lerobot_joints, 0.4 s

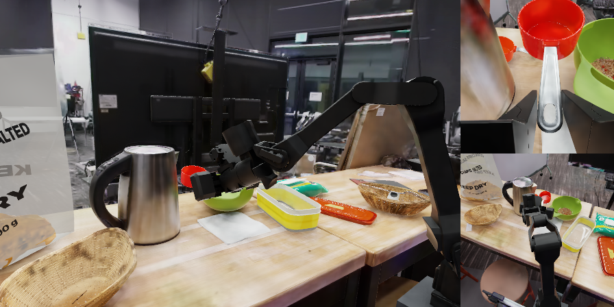R joints 33 111 66 13 24 14, 476 223 120, 88 8 -48, 9 -100 0, 17. Camera -111 597 339, 79 -58 -18, -58 -81 5
{"j1.pos": 32.7, "j2.pos": 110.6, "j3.pos": 65.9, "j4.pos": 13.2, "j5.pos": 24.0, "j6.pos": 14.2, "grip.pos": 20}

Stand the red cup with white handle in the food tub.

{"j1.pos": 26.2, "j2.pos": 96.1, "j3.pos": 65.8, "j4.pos": -6.1, "j5.pos": 20.8, "j6.pos": 15.8, "grip.pos": 0}
